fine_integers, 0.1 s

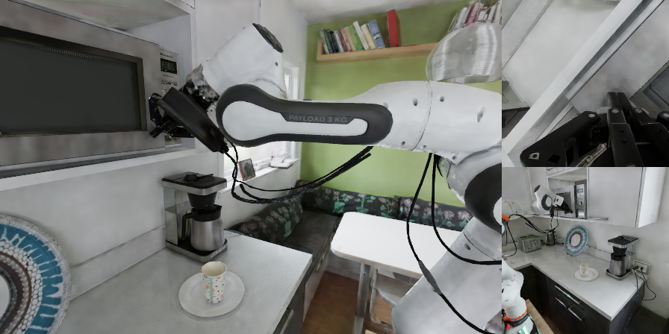R 622 220 576, 86 4 -51, 36 66 66, 0. Camera 113 601 613, 52 -83 -20, -85 -53 1
62237,21962,57603,8612,19767,5478,38

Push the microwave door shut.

64275,22032,58369,8661,19645,5547,30
